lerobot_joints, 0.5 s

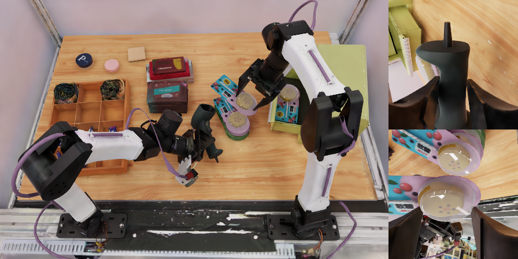R joints 13 112 107 -81 -16 51, 336 -156 170, -1 28 -96, -62 -75 -22, 62. L joints -46 93 41 8 33 113, 237 -35 75, 2 -81 -58, -11 58 -81, 35. Camera -187 -27 936, 48 3 -88, 1 -100 -3
{"right_j1.pos": 12.6, "right_j2.pos": 112.2, "right_j3.pos": 106.9, "right_j4.pos": -81.3, "right_j5.pos": -15.7, "right_j6.pos": 51.3, "right_grip.pos": 70, "left_j1.pos": -45.9, "left_j2.pos": 93.1, "left_j3.pos": 41.2, "left_j4.pos": 7.6, "left_j5.pos": 33.2, "left_j6.pos": 112.8, "left_grip.pos": 40}

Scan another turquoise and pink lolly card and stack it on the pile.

{"right_j1.pos": 19.9, "right_j2.pos": 110.8, "right_j3.pos": 99.1, "right_j4.pos": -77.1, "right_j5.pos": -1.6, "right_j6.pos": 82.8, "right_grip.pos": 57, "left_j1.pos": -45.9, "left_j2.pos": 93.1, "left_j3.pos": 41.2, "left_j4.pos": 7.6, "left_j5.pos": 33.2, "left_j6.pos": 112.8, "left_grip.pos": 0}
